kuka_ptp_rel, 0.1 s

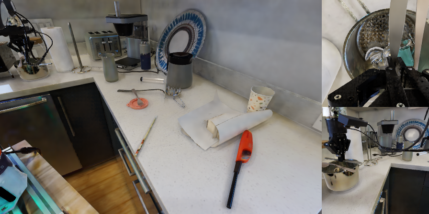R joints 42 40 26 -67 -19 108 2, 400 650 137, 4 8 -100, -90 43 -1, 10. Camera 67 -597 405, 68 48 -55, 57 -82 0

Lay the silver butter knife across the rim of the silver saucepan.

PTP_REL {A1 -0.07, A2 0.06, A3 0.00, A4 -0.34, A5 -0.05, A6 0.38, A7 0.05}
GRIP(0.1)
